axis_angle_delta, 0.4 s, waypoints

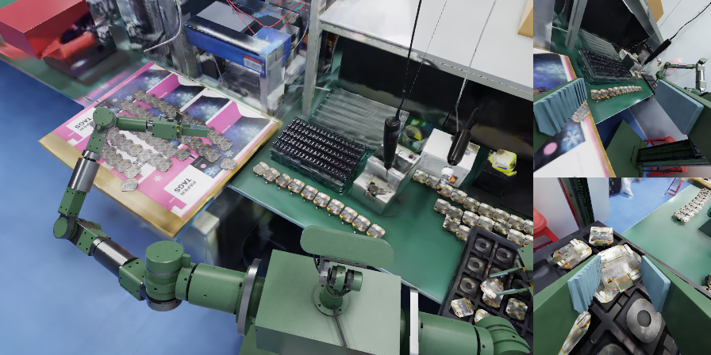R 257 -486 89, -18 74 -64, 92 36 15, 43. L 494 458 248, 32 -91 -25, -69 -41 60, 80. Camera -264 66 1119, 58 14 -80, 23 -97 0

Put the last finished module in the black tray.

right position: -9.2 -4.5 -0.3; rotation: -0.05 0.35 0.94 17.9; gripper: 2.6
left position: -0.1 -0.4 -0.2; rotation: 0.33 0.81 -0.49 0.6; gripper: 8.0
